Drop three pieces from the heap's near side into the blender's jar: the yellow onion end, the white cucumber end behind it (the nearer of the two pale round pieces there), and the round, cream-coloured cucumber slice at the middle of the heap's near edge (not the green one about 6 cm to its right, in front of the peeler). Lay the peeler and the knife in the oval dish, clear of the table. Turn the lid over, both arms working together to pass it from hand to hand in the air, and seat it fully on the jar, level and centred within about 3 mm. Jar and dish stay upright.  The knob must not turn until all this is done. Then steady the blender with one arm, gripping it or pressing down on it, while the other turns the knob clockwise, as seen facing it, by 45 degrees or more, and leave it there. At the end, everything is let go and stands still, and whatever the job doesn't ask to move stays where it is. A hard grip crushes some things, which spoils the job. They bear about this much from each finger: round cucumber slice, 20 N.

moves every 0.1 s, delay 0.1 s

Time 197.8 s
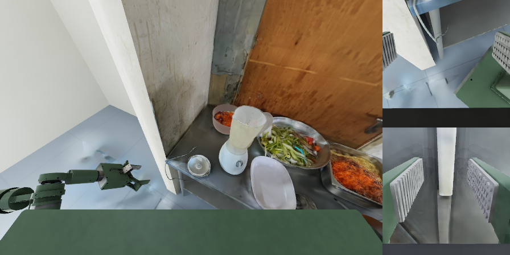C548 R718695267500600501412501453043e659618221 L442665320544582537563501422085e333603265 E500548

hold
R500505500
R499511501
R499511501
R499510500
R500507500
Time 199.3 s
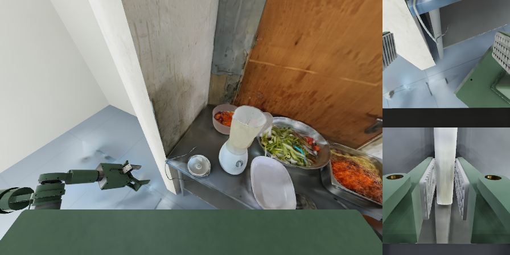C548 R718701267500600501412501452017e658619221 L442665320544582537563501422085e333603265 E500548

R497487495
R497487495
R498489495
R498489495
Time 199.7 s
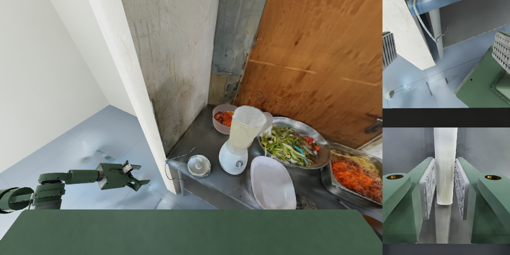C548 R716696265500600501412501452017e658619218 L442665320544582537563501422085e333603265 E500548

R497488495
R497487495
R498487495
R498489495
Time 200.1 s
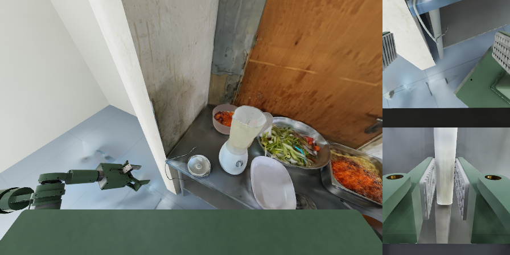C548 R715690262500600501412501452017e658618216 L442665320544582537563501422085e333603265 E500548

R499494498
hold
hold
hold
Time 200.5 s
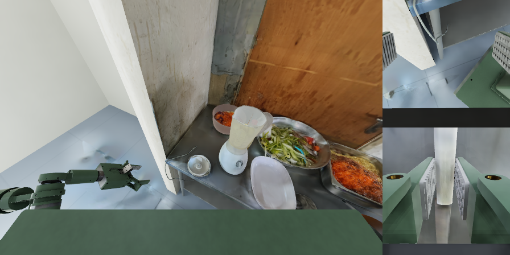C548 R715689262500600501412501452017e657619216 L442665320544582537563501422085e333603265 E500548

R491500506500496501490e498502503
R465499524500485504490e493509512
R433495544500470507490e488516524
R409487557501457509490e483520535
R397477558502449509490e479521544
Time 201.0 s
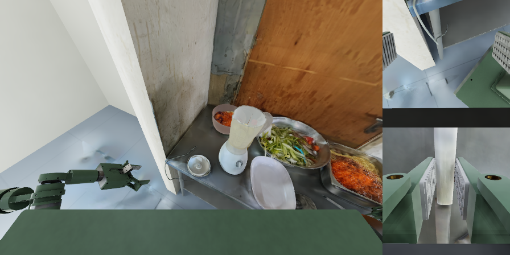C548 R688686278490600499440493420017e653624225 L442665320544582537563501422085e333603265 E500548

R400467550503446506490e477518548
R410462539504447502490e476513548
R425462528505452500490e477509544
R447469518505462499490e481504536
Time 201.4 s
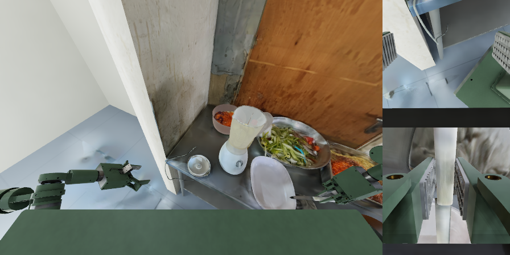C548 R648671295488599493516495401017e644630243 L442665320544582537563501422085e333603265 E500548

R470481510503477499490e488501522
R489492505501492499490e496500509
R499498501
hold
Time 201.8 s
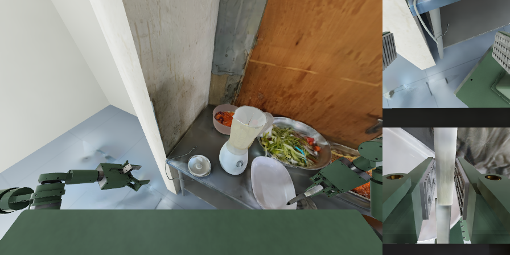C548 R641666298491599494535497406017e640631251 L442665320544582537563501422085e333603265 E500548

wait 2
R494502507501496500490e498500503
R480508523502485500490e491501512
R464514540503473500490e484501523
R454516550504466499490e480499528
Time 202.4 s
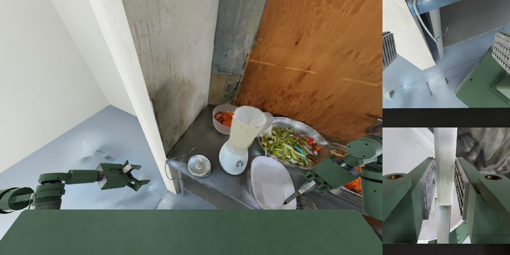C548 R632670307492600495556500417017e637631255 L443665320544582537563501422085e333603265 E500548

R451515550505466497490e478498529
R456511542505470496490e480498525
R471506526503481497490e487498516
R489501510501493499490e495499506
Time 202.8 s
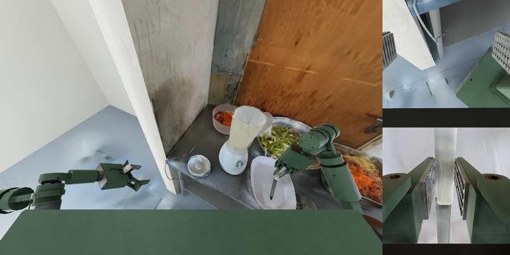C548 R614675325498600499585501447017e630631265 L442665320544582537563501422085e333603265 E500548

R498500502
hold
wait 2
R500505500
R500511500
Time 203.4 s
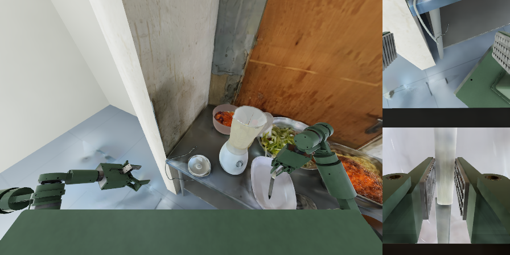C548 R614676326498600499586501449017e629631265 L442665320544582537563501422085e333603265 E500548

R500514499
R501514499
R501513499
R500513499
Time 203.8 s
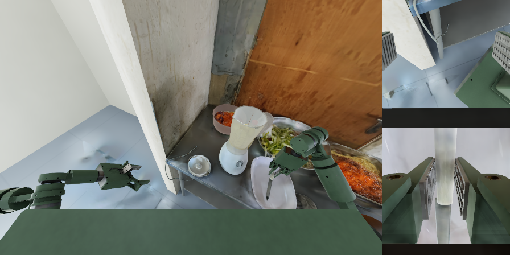C548 R614682325498600499586501449017e629632262 L442665320544582537563501422085e333603265 E500548

R500514499
R500509499
R500509499
R500512500
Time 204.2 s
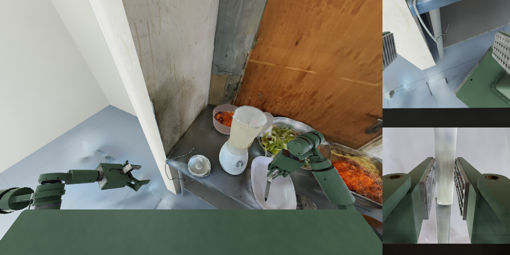C548 R614687325498600499586501449017e629633260 L442665320544582537563501422085e333603265 E500548

R500513499
R500513499
R501514500
R501514500
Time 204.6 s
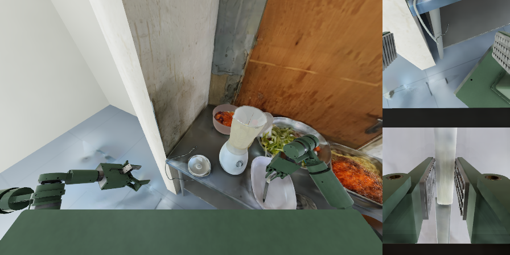C548 R614693326498600499586501449017e629633258 L442665320544582537563501422085e333603265 E500548

R500512499
R500511499
R500512499
R500506499500500500514
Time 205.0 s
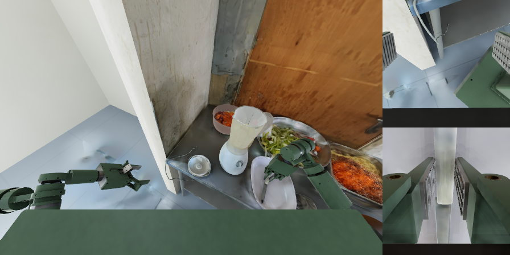C548 R614698325498600500586501448017e629634256 L442665320544582537563501422085e333603265 E500548

R500501499500500500514
R500500500500500500513
R500500500500500500505
hold
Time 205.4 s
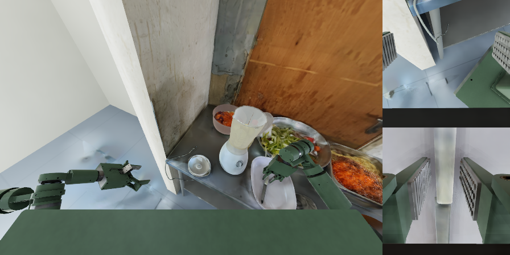C548 R614699325498600499586501448028e629634255 L442665320544582537563501422085e333603265 E500548

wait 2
R500493500
R500487500
R500486501
R500486501
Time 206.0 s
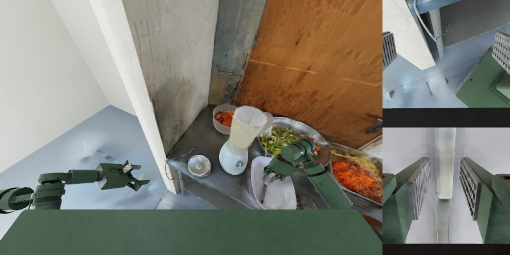C548 R614695325498600499586501449028e629634256 L442665320544582537563501422085e333603265 E500548

R500485501
R500492501
R500492501
R500487500
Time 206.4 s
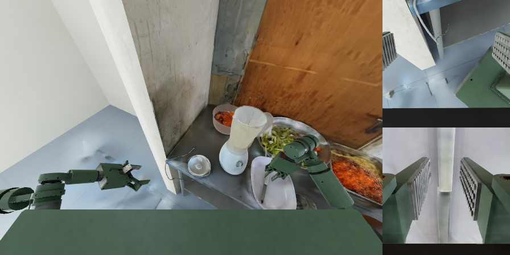C548 R614691325498600499586501449028e629633258 L442665320544582537563501422085e333603265 E500548

R500486501
R500486501
R500486501
R500491501
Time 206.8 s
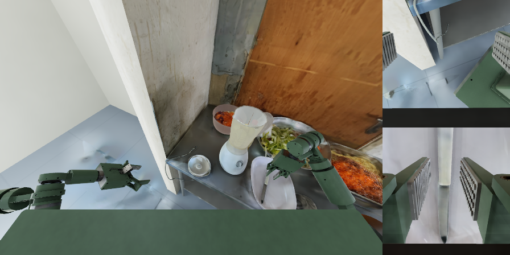C548 R614685325499600499586501449028e629632260 L442665320544582537563501422085e333603265 E500548

R500497501
R500499500
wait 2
R502498502501503500500e500500500
R507494509503512501500e499500500
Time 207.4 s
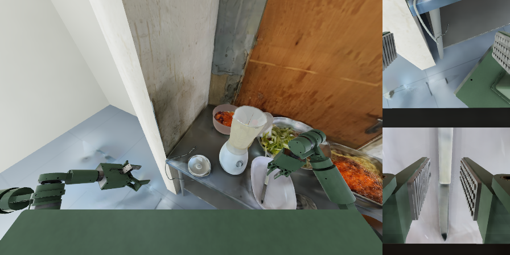C548 R615684326498600500585501447028e629632261 L442665320544582537563501422085e333603265 E500548

R515489517507522502500e499501499
R523484522509530502500e499501498
R528482521509535504500e499501499
R532480521511537505500e499502497
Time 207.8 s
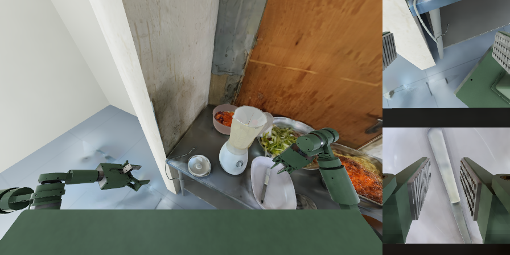C548 R624677334497599513554513417028e629633261 L442665320544582537563501422085e333603265 E500548

R534481518510536505500e499502497
R532483513509532505500e499501498
R525487509507524504500e499501498
R516492504504515503500e499500500
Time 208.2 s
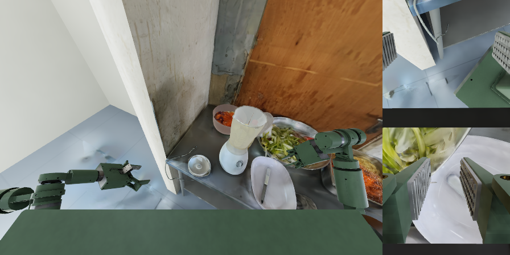C548 R637671340500596526512526404028e629633260 L442665320544582537563501422085e333603265 E500548

R505497501501505501500e500500500
hold
hold
hold
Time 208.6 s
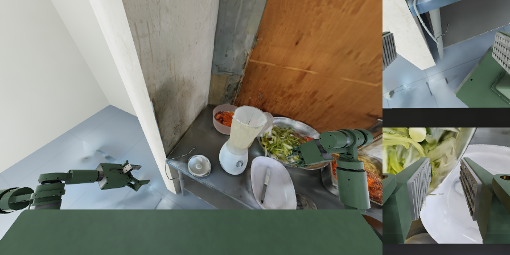C548 R639670341501596528503528404028e629633261 L442665320544582537563501422085e333603265 E500548

hold
R508497505501505501500e501498503
R527491518505518504500e503496509
R547485529509531507500e504493515
R555483529509536509500e505491518
R550485525509533509500e505491518
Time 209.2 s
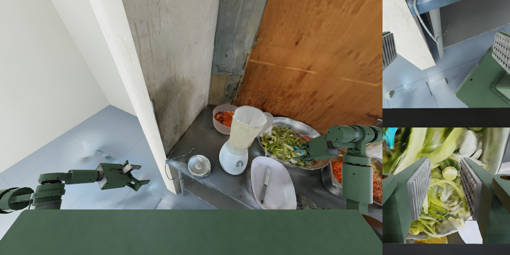C548 R657664351505593537462536415028e630631265 L442665320544582537563501422085e333603265 E500548

R533490515506521507500e503494511
R513496505502508503500e501497505
R502499501
hold
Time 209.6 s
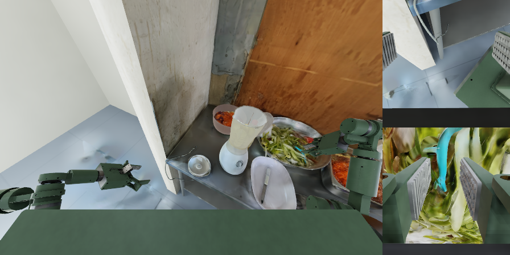C548 R666662355508591541445538426028e631629268 L442665320544582537563501422085e333603265 E500548

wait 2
R500504503500499500495
R501509507500498499495
R501512507
R500512506
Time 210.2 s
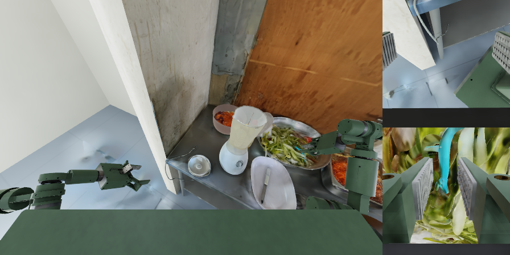C548 R666665357508591541446539425023e631630268 L442665320544582537563501422085e333603265 E500548

R500508505500499500500
R500507504
R501509504
R501510503
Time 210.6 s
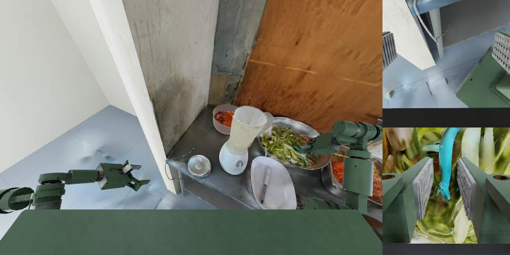C548 R666669359507591542447539425023e630630268 L442665320544582537563501422085e333603265 E500548

R501510503
R500505502499499500493
R500501500499499500493
R500499500500500500487
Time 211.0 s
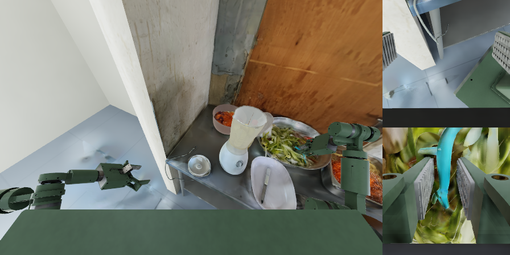C548 R667672360507591541447538424016e630630267 L442665320544582537563501422085e333603265 E500548

R500500500500500500490
R500500500500500500491
R500499500500500500492
R500499500500500500495
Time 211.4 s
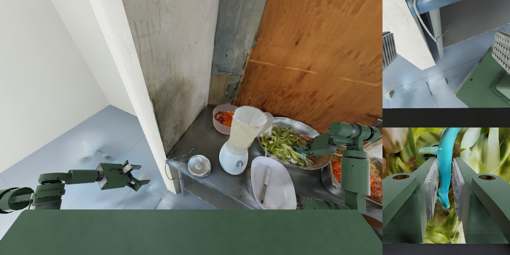C548 R667672360507591541447538424013e630630268 L442665320544582537563501422085e333603265 E500548

R500500500500500500495
R500495504
R500489507
R501487508
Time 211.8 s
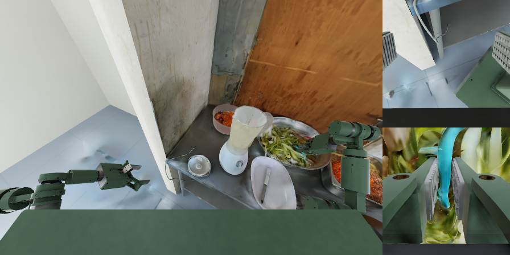C548 R666670361507591541447538424013e630629269 L442665320544582537563501422085e333603265 E500548

R501488508
R501488508
R501488508
R500488507
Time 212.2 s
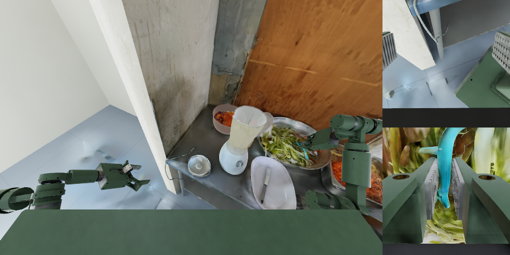C548 R667665365507591541447538424013e631626274 L442665320544582537563501422085e333603265 E500548

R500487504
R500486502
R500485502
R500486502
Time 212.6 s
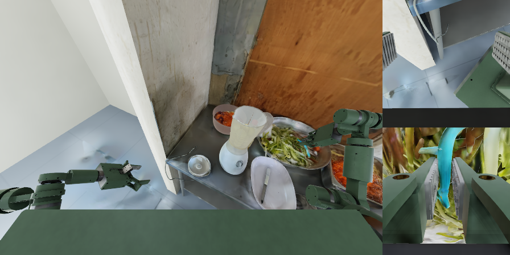C548 R667659366507591541447538424013e632624277 L442665320544582537563501422085e333603265 E500548

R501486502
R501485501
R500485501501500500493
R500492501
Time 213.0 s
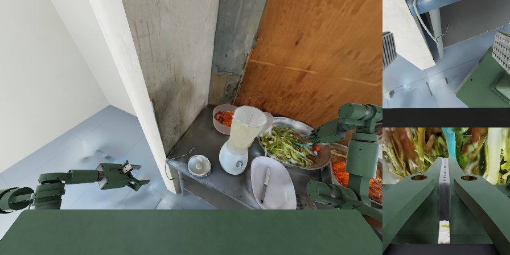C548 R667654366507591541447539424000e633622279 L442665320544582537563501422085e333603265 E500548

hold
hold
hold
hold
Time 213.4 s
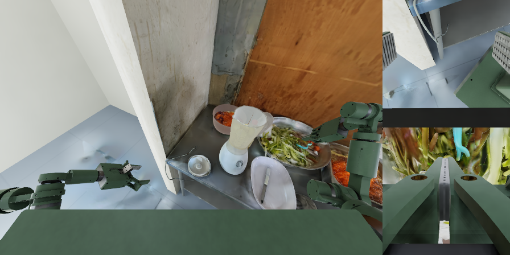C548 R667653366507591542447539424000e633621280 L442665320544582537563501422085e333603265 E500548

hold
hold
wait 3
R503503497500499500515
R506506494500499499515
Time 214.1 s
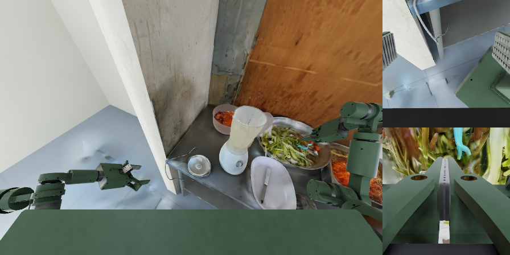C548 R667654366507591542448539424001e633622279 L442665320544582537563501422085e333603265 E500548

R507506493500499499513
R506505494
R506505495
R505505495499499499500
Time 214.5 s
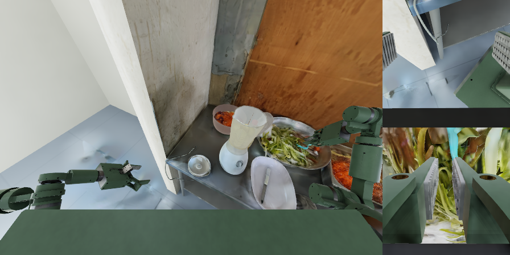C548 R670656363507591542449539424013e635623276 L442665320544582537563501422085e333603265 E500548

R503503496
R503502497500499500516
R504503497500499500516
R504503497500500500512
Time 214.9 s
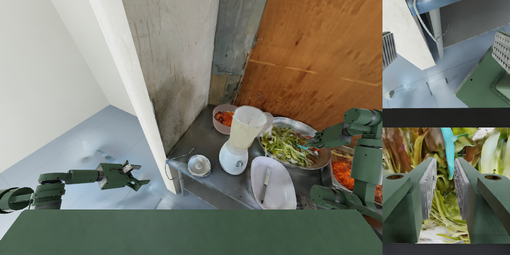C548 R672658362507591541450539423026e635624275 L442665320544582537563501422085e333603265 E500548

R503502497
R502502497
R502502498500499499500
R502502498
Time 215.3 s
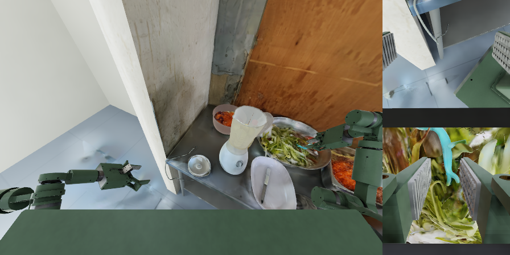C548 R673659361507591541451539422028e636624273 L442665320544582537563501422085e333603265 E500548

R502502498
R502501498
R502501499
R502501499
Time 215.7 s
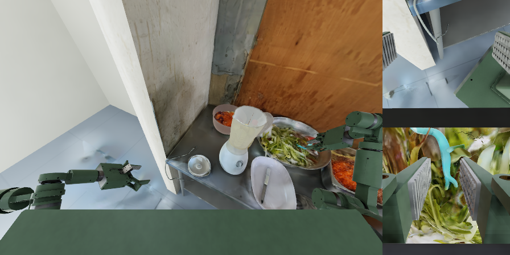C548 R674660360508591541451539422028e636625272 L442665320544582537563501422085e333603265 E500548

R501501498
R501501498
R502501499
R502501499500499500500
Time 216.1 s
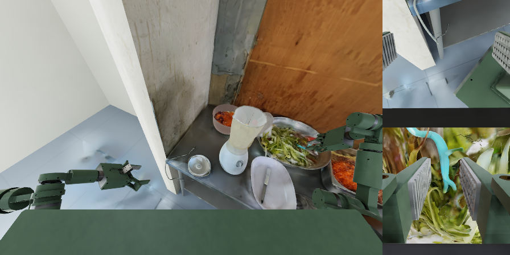C548 R674660359508591541451539422028e636625272 L442665320544582537563501422085e333603265 E500548

hold
R501501499
R502501498
R502501498
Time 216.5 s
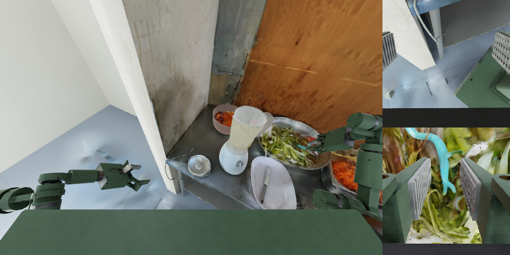C548 R675661359507591541451539422028e637625271 L442665320544582537563501422085e333603265 E500548

hold
hold
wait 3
R499504504499497500496
R497508508499495501500
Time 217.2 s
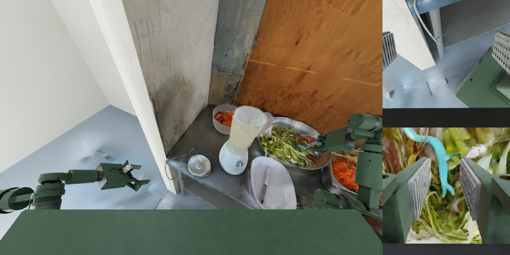C548 R675662359506591541453539421028e637625271 L442665320544582537563501422085e333603265 E500548

R497509509499496502500
R498510508498496502500
R497510509498496501500
R498506506499497501500
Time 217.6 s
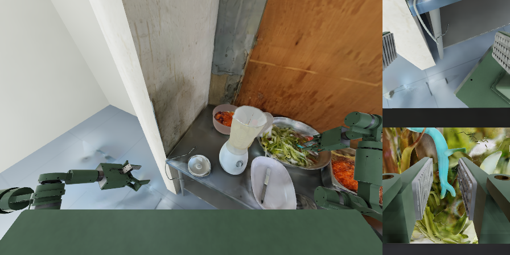C548 R674667363502592539457536417024e638623273 L442665320544582537563501422085e333603265 E500548

R499506504
R500508505
R499508504
R500508503
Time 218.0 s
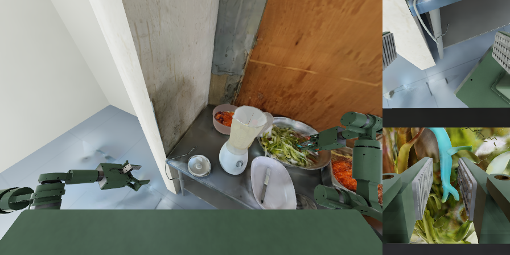C548 R673670365500592539458536416024e638623274 L442665320544582537563501422085e333603265 E500548

R500507503
R500504502
R500502500500499500491
R499500500500499500491
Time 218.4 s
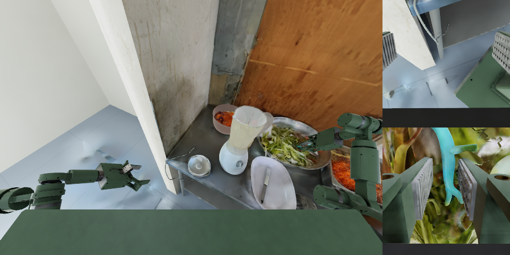C548 R673672366500592539459535416022e637623274 L442665320544582537563501422085e333603265 E500548

R500500500500500500485
R500500500500500500489
R500500500500500500490
R500500500500500500495
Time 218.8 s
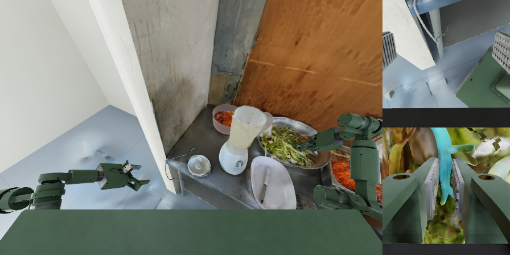C548 R673672366500592539459536416012e637623274 L442665320544582537563501422085e333603265 E500548

R500499500500500500495
R499494500500500500495
R498488499
R498485499
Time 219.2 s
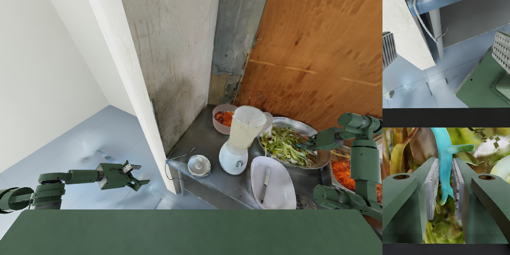C548 R673670366500592539459535416012e637622275 L442665320544582537563501422085e333603265 E500548

R498485500
R498487500
R498487500
R498486499
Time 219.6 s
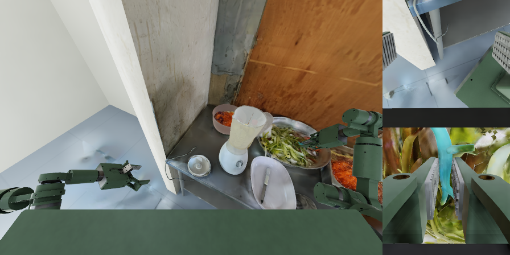C548 R672664365500592539459535416012e638621276 L442665320544582537563501422085e333603265 E500548

R498486499
R498486500
R498487500
R499493500
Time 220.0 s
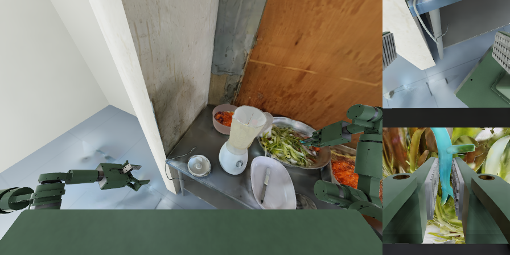C548 R671659365500592539459535416012e638620278 L442665320544582537563501422085e333603265 E500548

R500498500
hold
hold
R493500495498497499490e499501499
R473501480495489496490e496507492
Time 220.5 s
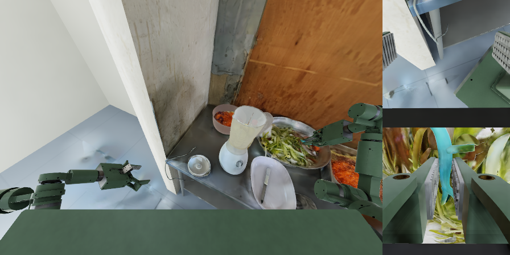C548 R670658364500592538460535415012e638620277 L442665320544582537563501422085e333603265 E500548

R452503463492481492490e493514484
R443506452490476491490e492516480
R450507452490477493490e493513482
R466505466493484496490e495509487
